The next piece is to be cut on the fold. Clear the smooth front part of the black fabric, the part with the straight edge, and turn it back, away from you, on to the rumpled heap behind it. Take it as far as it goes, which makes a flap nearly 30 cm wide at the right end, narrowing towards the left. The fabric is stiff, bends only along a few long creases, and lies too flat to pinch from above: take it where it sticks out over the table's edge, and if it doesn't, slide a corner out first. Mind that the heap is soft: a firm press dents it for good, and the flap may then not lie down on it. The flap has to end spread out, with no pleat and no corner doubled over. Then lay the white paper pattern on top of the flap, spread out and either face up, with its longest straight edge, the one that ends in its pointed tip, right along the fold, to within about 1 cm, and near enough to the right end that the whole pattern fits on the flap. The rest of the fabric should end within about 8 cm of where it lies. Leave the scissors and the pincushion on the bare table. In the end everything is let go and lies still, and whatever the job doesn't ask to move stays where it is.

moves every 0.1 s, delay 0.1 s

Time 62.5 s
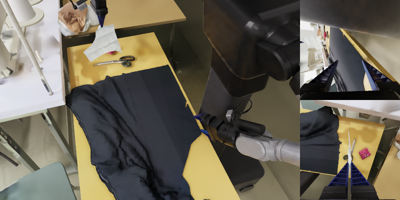C550 R437665506487599493454500589009e504573509 L551720399455557569548581465080e616633315

L502502499
L502502499
L502502499
L502502499
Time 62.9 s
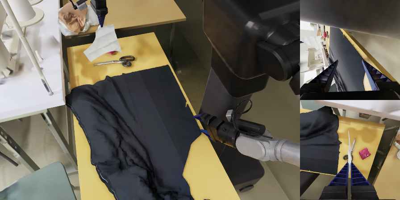C550 R437665506487599493454500589009e504573509 L551720399455557569548581465080e616633315

L502502499
L502502499
L502502499
L502502499
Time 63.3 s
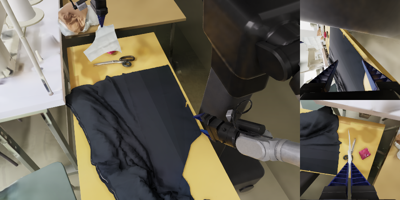C550 R437665506487599493454500589009e504573509 L551720399455557569548581465080e616633315

L502502499
L502502499
L502502499
L502502499
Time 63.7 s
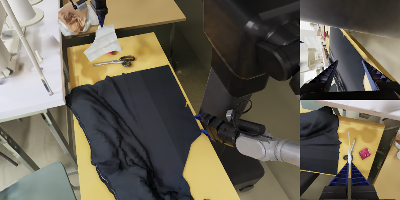C550 R437665506487599493454500589009e504573509 L551720399455557569548580465080e616633315

L502502499
L502502499
L502502499
L502502499
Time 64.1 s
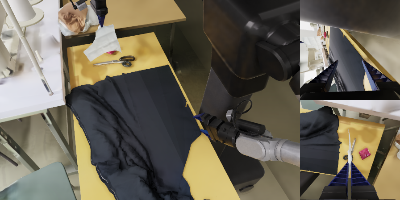C550 R437665506487599493454500589009e504573509 L551720399455557569548580465080e616633315

L502502499
L502502499
L502502499
L502502499
L502502499
L502502499
L502502499
L502502499
L502502499
L502502499
L502502499
L502502499
L502502499
L502502499
L502502499
L502502499
L502502499
L502502499
L502502499
L502502499
L502502499
L502502499
L502502499
L502502499
L494501497500500499481
